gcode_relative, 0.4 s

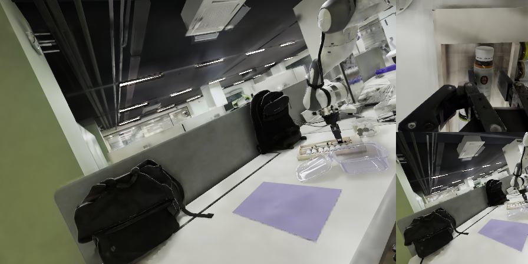R 485 -434 28, -1 0 -100, -37 93 1, 28. Camera 53 587 430, 88 -47 -6, -45 -80 -39

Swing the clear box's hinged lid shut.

G91 G1 X-5.2 Y21.2 Z47.7 A-1.3 B0.0 C9.9 S29.1
